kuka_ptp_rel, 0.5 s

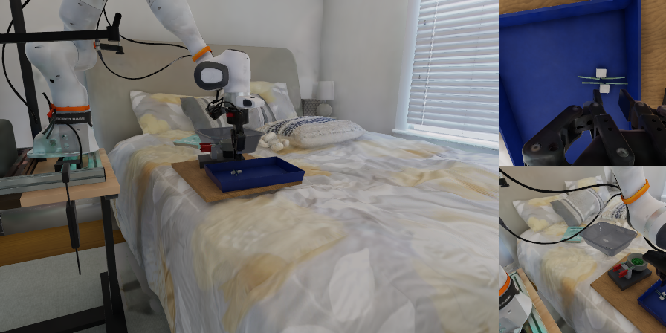R joints -33 33 5 -118 -6 150 -16, 523 -271 91, 0 1 -100, 14 99 1, 29. Camera 164 -1309 344, 35 90 -25, 93 -36 0

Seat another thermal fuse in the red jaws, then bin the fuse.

PTP_REL {A1 -0.03, A2 0.47, A3 0.05, A4 0.50, A5 0.39, A6 -0.07, A7 -0.03}
GRIP(27.8)
